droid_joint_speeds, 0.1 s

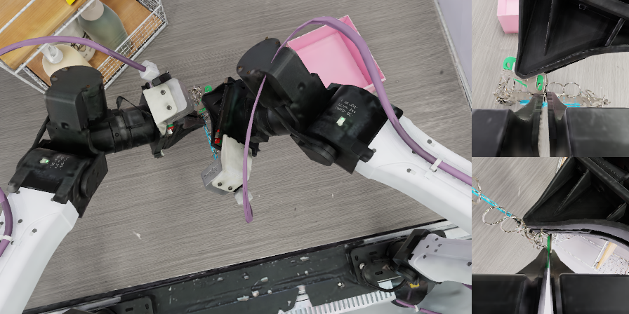R joints 39 91 78 -32 -23 -106, 333 10 230, 25 71 -65, 32 58 75, 4. L joints -24 89 64 -12 50 29, 318 34 208, 15 -91 -38, -99 -17 1, 3. Camera 141 5 764, 18 -4 -98, -22 -98 0

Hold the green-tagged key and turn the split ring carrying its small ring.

[-0.02, 0.00, 0.00, 0.00, -0.01, -0.01, 1.00, 0.00, 0.00, 0.00, 0.00, 0.00, 0.00, 1.00]
